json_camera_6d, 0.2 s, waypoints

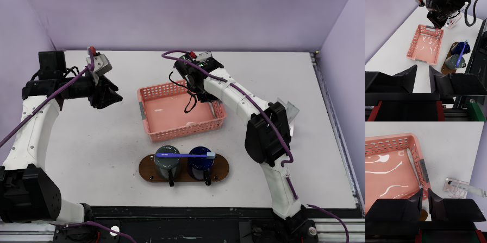R 112 -86 1009, 35 -4 93, 92 -16 -35, 16. L -197 -87 858, 80 -16 57, 48 75 -46, 34. Camera 952, -1 -52 -86
{"right": {"position": [0.112, -0.086, 1.009], "rotation": [-0.169, -0.985, 0.016, 0.921, -0.164, -0.355], "gripper": 0.016}, "left": {"position": [-0.197, -0.087, 0.858], "rotation": [0.357, -0.638, -0.682, 0.475, 0.753, -0.456], "gripper": 0.034}}

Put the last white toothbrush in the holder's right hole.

{"right": {"position": [0.111, -0.083, 1.040], "rotation": [-0.181, -0.983, -0.029, 0.907, -0.156, -0.391], "gripper": 0.016}, "left": {"position": [-0.197, -0.087, 0.858], "rotation": [0.358, -0.639, -0.681, 0.475, 0.753, -0.456], "gripper": 0.034}}
